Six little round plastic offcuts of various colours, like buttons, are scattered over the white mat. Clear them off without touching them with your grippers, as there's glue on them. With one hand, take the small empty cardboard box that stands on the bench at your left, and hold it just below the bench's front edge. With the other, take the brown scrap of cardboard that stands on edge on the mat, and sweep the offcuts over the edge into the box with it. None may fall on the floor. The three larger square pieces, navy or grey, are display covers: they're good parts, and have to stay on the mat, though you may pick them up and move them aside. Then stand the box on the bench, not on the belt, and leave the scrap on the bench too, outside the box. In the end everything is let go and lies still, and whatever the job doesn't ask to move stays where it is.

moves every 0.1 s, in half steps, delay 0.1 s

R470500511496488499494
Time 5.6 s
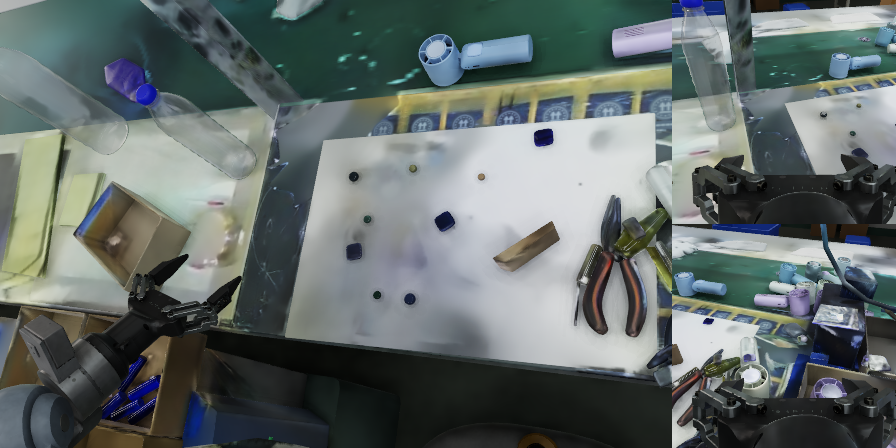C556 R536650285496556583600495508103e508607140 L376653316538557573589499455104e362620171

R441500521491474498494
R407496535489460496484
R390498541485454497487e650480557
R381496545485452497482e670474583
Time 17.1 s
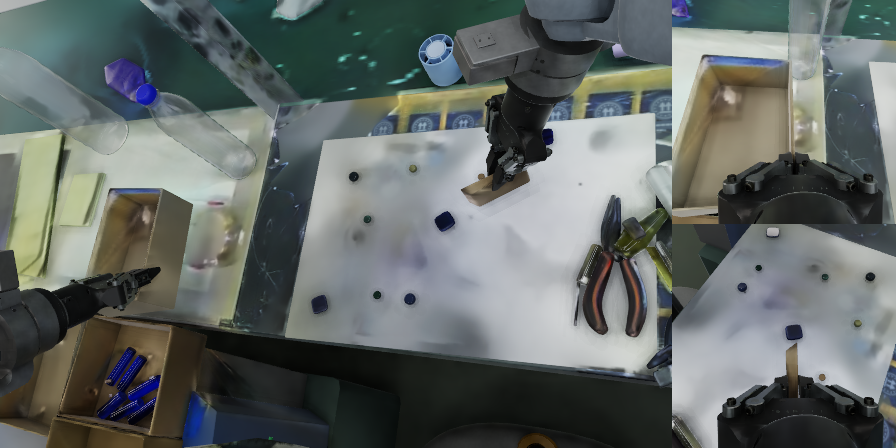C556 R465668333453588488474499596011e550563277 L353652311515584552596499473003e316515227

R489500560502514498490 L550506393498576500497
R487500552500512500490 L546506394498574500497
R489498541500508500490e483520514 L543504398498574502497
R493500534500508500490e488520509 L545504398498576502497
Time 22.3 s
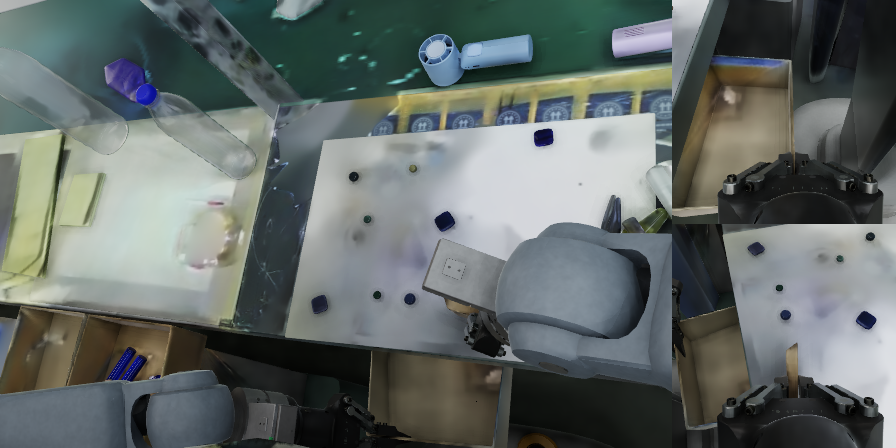C556 R455674289458588522543498590011e568578250 L425699258552585492487499401003e307591252

R469498441500514502490
R468498437498514502490
R473474463497504503490e489494523
R478446493e492458530
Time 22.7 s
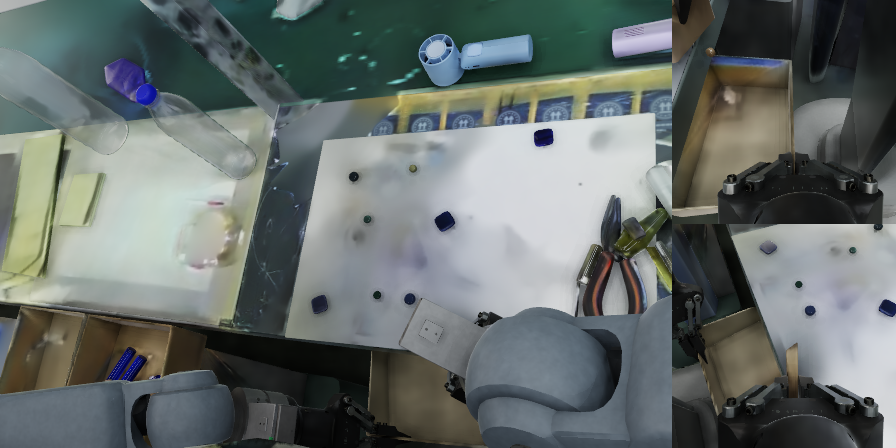C556 R449672279460588524551500586011e566580255 L425699258552585492487499401003e307591252

R470458560504486499490
R453484594504476499490
R453498629504476499490
R454502633504478499490e432448591
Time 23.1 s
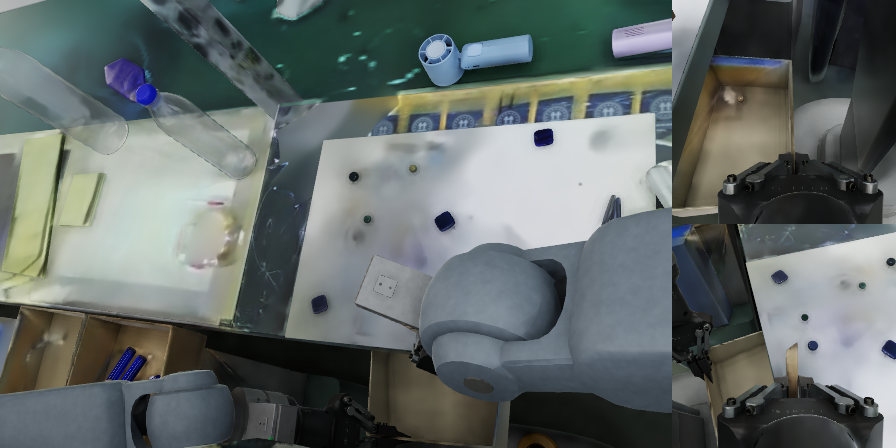C556 R440667293456588517537500593011e558572267 L425699258552585492487499401003e307591252

R454504635504478499490e423448587
R455508631503478497490
R456508633503478497490
R453506631502478498490
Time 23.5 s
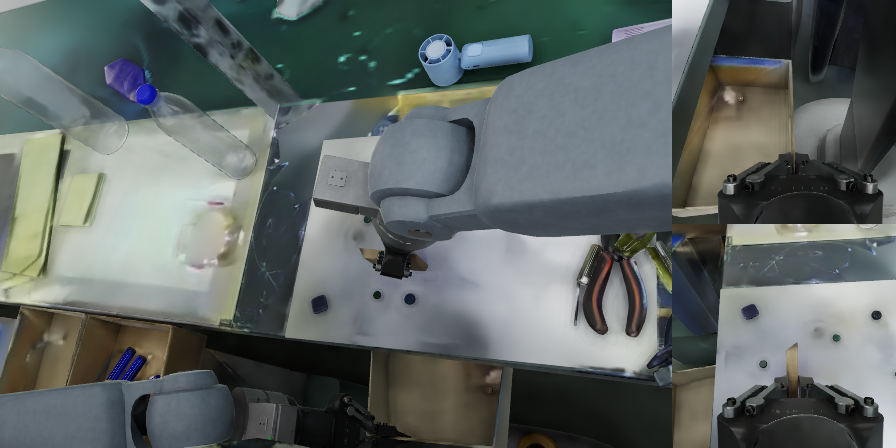C556 R428667316453588509519500598011e541564284 L425699258552585492487499401003e307591252

R456506635502478498490e395468562
R455506637504478499490e389480555
R458506636506478499491
R460506632504480499491
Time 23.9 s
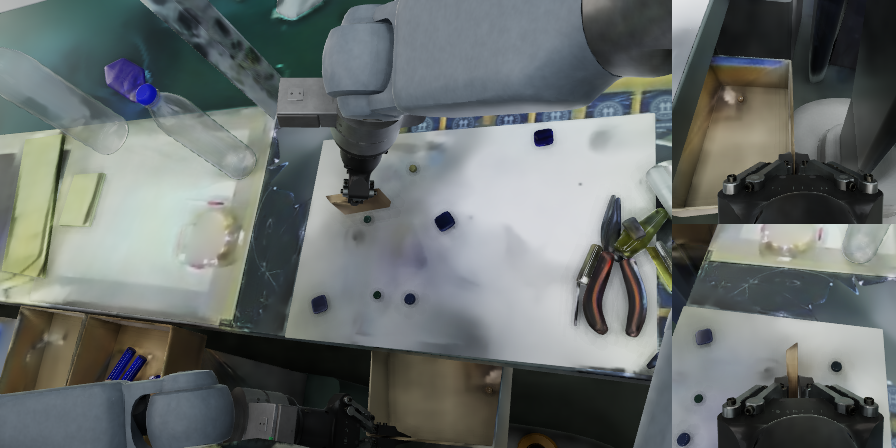C556 R417668340452588500500499600011e521562295 L425699258552585492487499401003e307591252

R467506612502484498491
R478506593502490498491e433574513
R494506555e478564503
R496504519499504504491
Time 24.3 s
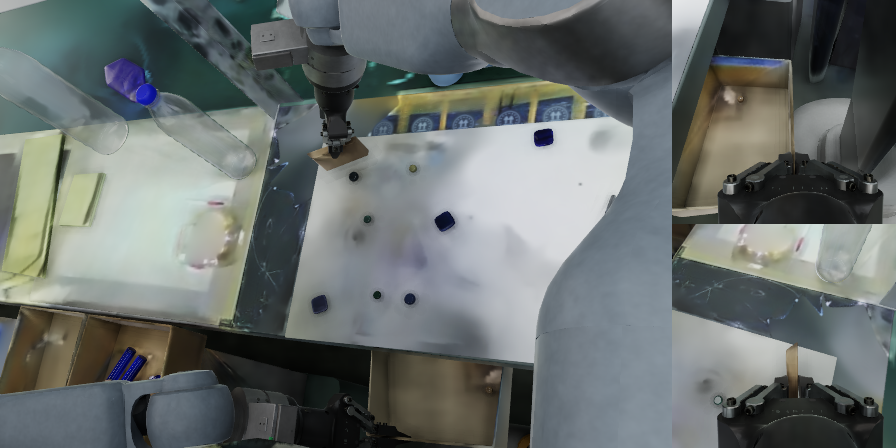C556 R411668357453588496490499599011e506568299 L425699258552585492487499401003e307591252

hold
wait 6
R502512500
R502524502
R502528502
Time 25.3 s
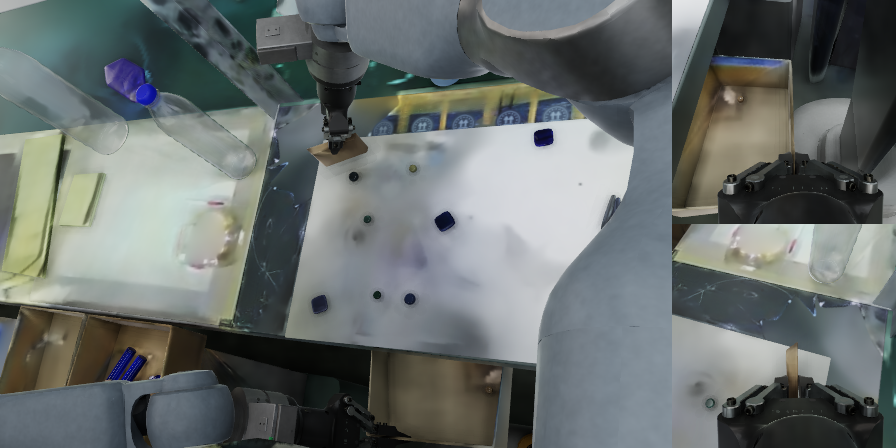C556 R412671357453588497490498599011e506572299 L425699258552585492487499401003e307591252

R498522500
R502510471
R505502439500498500491
R503500413498494500491
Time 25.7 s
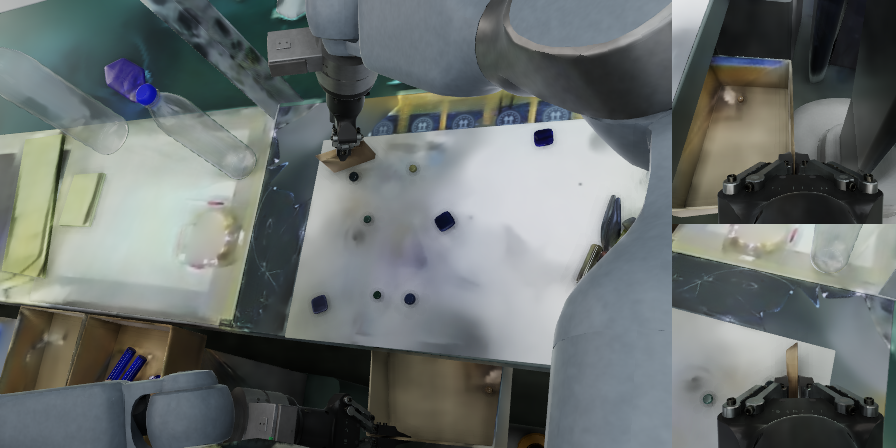C556 R413674353453588498491498600011e510576297 L425699258552585492487499401003e307591252

R500498406498492500490
R503498403498492500491e557510481
R505498403498492500490e555512480
R504500405498494500490
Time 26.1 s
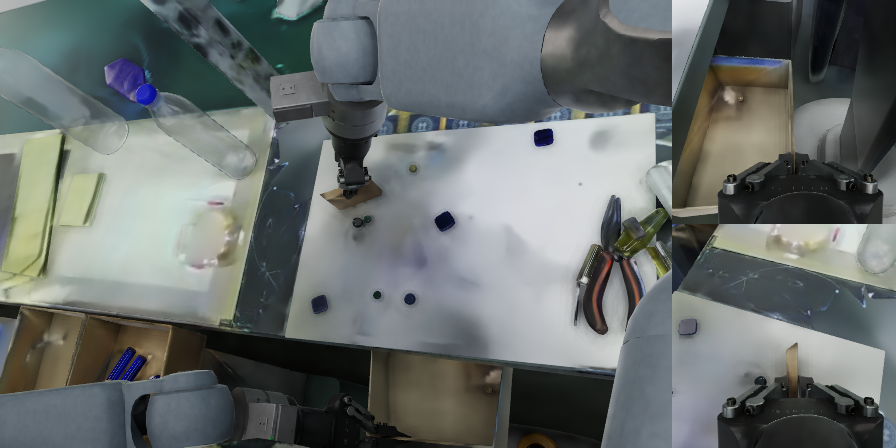C556 R415674336453588495487498599011e521576294 L425699258552585492487499401003e307591252

R506498405500494500490
R507498404500492500490
R509498404498492500490
R510500406498494500490
